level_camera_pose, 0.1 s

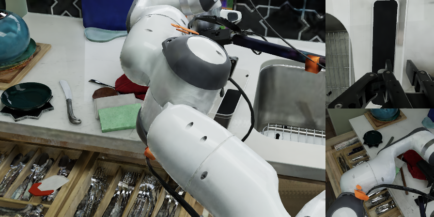R 137 702 1153, 17 96 -24, -92 24 30, 27. Camera 749, 0 55 84, 100 0 0
R534675538517596476408524530027

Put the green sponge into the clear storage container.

R533668540517596476408524530028
